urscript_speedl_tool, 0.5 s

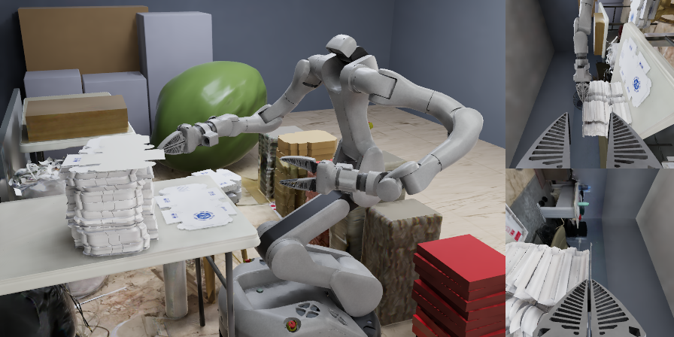R -306 537 1661, -54 1 -84, 0 -100 -1, 1. L 102 574 1552, -91 1 41, 1 100 0, 69. Camera 814, 0 34 94, 100 0 0

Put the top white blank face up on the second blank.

speedl(in_tool([0.000, 0.025, -0.055, 0.00, 0.00, 0.00]), a=5) # right
rq_move(255) # right
speedl(in_tool([0.000, 0.000, 0.000, 0.00, 0.00, 0.00]), a=5) # left
rq_move(106) # left
